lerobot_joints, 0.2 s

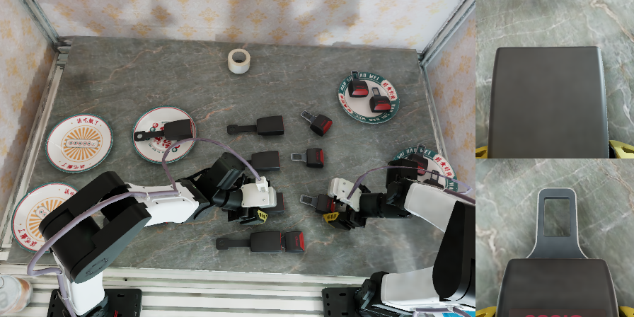R joints -16 91 32 -31 -45 -90, 228 -246 18, 19 68 -71, 96 -28 -1, 53. L joints -45 113 51 15 29 30, 233 -75 16, 3 -76 -65, -100 -3 -1, 49. Camera 3 8 839, 40 -2 -92, -1 -100 2
{"right_j1.pos": -16.1, "right_j2.pos": 91.0, "right_j3.pos": 32.0, "right_j4.pos": -30.9, "right_j5.pos": -44.7, "right_j6.pos": -90.1, "right_grip.pos": 56, "left_j1.pos": -44.6, "left_j2.pos": 113.2, "left_j3.pos": 50.8, "left_j4.pos": 14.7, "left_j5.pos": 29.1, "left_j6.pos": 30.4, "left_grip.pos": 52}

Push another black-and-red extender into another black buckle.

{"right_j1.pos": -11.1, "right_j2.pos": 93.7, "right_j3.pos": 41.8, "right_j4.pos": -44.0, "right_j5.pos": -43.4, "right_j6.pos": -100.7, "right_grip.pos": 13, "left_j1.pos": -44.6, "left_j2.pos": 113.2, "left_j3.pos": 50.7, "left_j4.pos": 14.8, "left_j5.pos": 29.1, "left_j6.pos": 30.4, "left_grip.pos": 6}
